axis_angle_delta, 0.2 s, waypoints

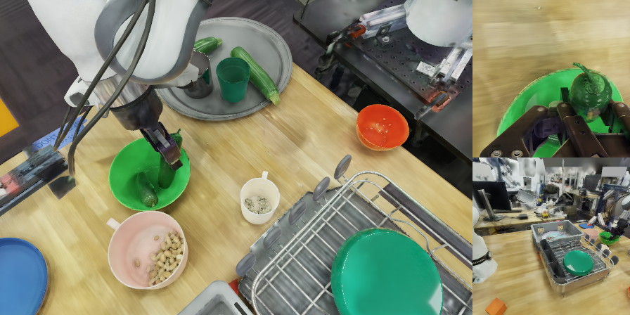R 674 -105 77, -6 35 -93, 1 94 35, 33. Camera 746 182 626, -28 -35 -90, -78 62 0

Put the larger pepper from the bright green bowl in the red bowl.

position: -0.6 0.1 3.7; rotation: 0.31 0.87 0.38 1.0; gripper: 0.0
